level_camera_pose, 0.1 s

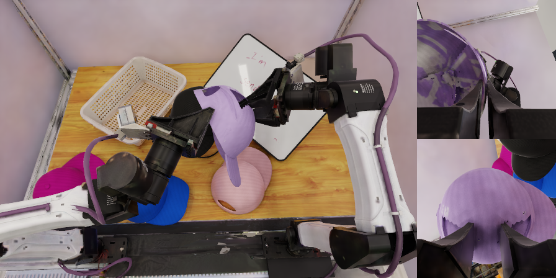R 81 470 339, -84 44 31, 38 90 -22, 30. L -10 408 286, 39 -16 91, 7 -98 -20, 4. Camera 847, -1 87 49, 100 1 0
R520618335416544531538590478030 L498602322539484591507402480004

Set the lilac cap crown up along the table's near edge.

R522616335416543533538590479000 L497601321539483590506402479000
